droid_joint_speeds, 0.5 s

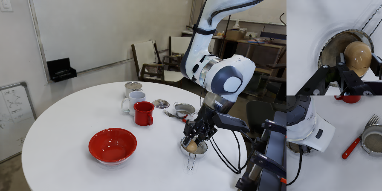R joints 7 41 -4 -135 118 158 -79, 403 24 29, 21 31 -93, 52 77 38, 44. Camera 242 535 491, 54 -70 -47, -78 -63 4

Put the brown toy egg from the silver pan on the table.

[0.00, -0.28, 0.00, -0.18, -0.23, 0.05, 0.23, 0.96]
